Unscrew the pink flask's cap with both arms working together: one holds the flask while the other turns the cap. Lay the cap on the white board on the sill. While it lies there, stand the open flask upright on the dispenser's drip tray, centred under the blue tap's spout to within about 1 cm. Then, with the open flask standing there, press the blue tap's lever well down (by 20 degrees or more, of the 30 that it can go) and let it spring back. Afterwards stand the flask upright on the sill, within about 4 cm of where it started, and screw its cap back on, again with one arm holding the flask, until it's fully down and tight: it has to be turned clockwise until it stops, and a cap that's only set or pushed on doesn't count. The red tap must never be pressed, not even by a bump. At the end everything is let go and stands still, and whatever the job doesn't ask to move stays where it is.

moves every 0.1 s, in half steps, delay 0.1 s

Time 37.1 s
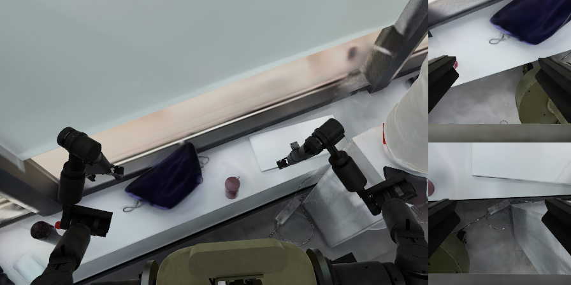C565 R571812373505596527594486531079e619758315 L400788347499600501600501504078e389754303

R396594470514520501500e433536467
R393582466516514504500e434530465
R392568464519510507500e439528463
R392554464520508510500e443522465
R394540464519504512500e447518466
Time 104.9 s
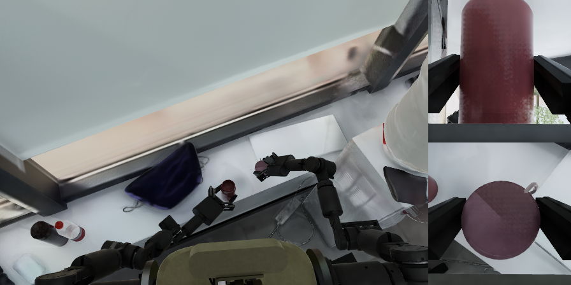C565 R545859386455584530556500583067e600776292 L513871363559543568424500565066e436772278

R483486483499484502490
R485486483500484500490
R491492490500490500490
R489492489500490500490
R485488483500486500490
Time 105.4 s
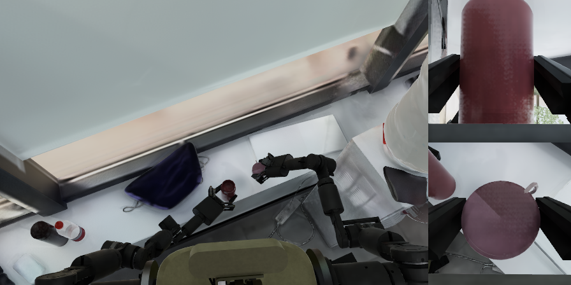C565 R541856382451584524544500590067e601775293 L513871363559543568424500565066e436772278

R484486481500484500490
R486486481500484500490
R489492489500490500490
R482484480500482500490
R470474467500468500490
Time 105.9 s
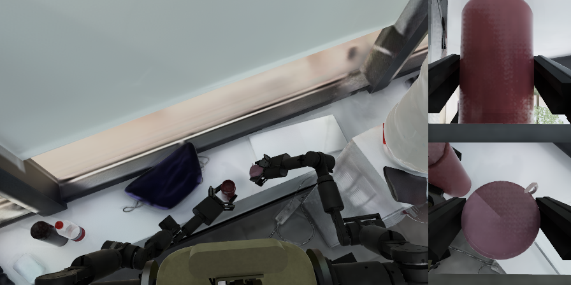C565 R537852377448584517531500595067e601774296 L513871363559543568424500565066e436772278

R467470463500466500490
R467468463500468500490
R465470463500466500490
R465470463500466500490
R467468463499466502490
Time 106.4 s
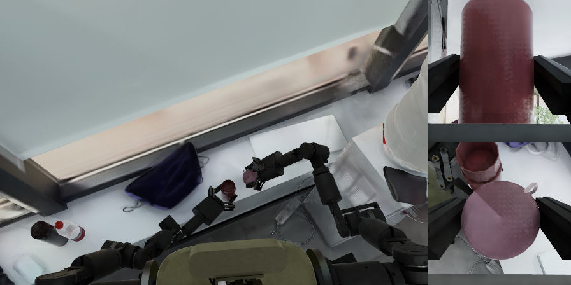C565 R528845367446584500499500600067e600770302 L513871363559543568424500565066e436772278

R467468463499466502490
R480482479500482500490
R495494496
hold
hold
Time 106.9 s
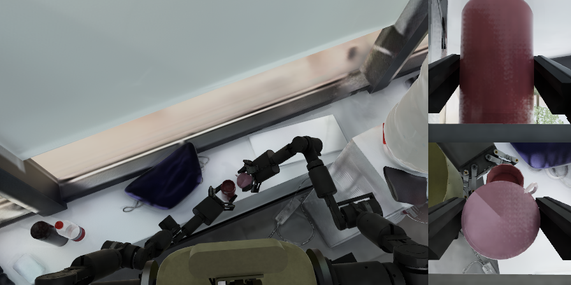C565 R522839361446584490481500598067e597767306 L513871363559543568424500565066e436772278

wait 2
R492500499
R484500498
R481500499
R481500499
R481500499
R481502499
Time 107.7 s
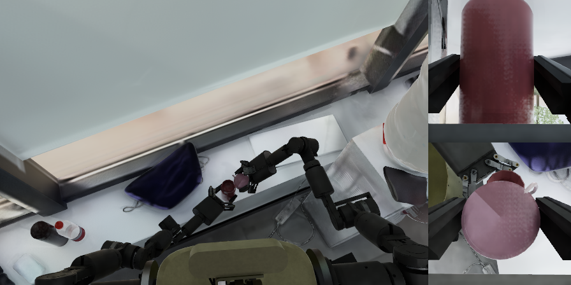C565 R519840361446584490481500598067e595766306 L513871363559543568424500565066e436772278

R485500500
R487506499
R487512499
R486512497
R486512499
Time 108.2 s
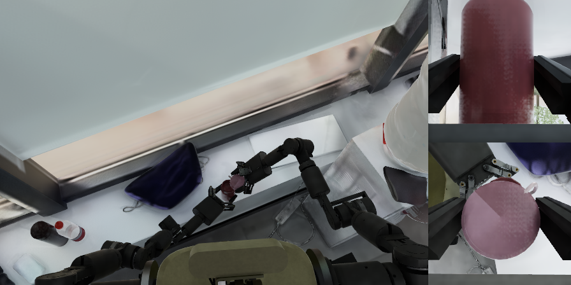C565 R515841360446584490481500598067e592766307 L513871363559543568424500565066e436772278

R487512499
R487512499
R487512499
R487512499
R487512499
